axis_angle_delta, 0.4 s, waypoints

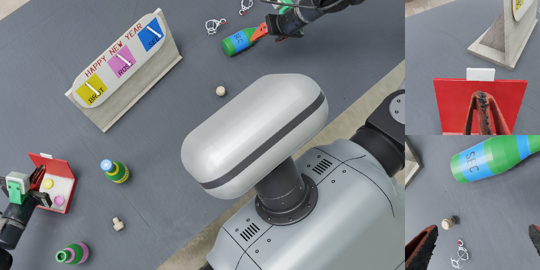R 353 -330 134, 31 37 -88, -41 -78 -47, 78. L 456 336 124, 56 -73 -39, -79 -61 0, 0. Camera 90 121 1064, 18 -15 -97, -64 -76 0

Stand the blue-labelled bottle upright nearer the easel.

right position: 3.5 -0.7 -1.7; rotation: 0.13 0.51 -0.85 26.5
left position: 0.0 0.0 0.0
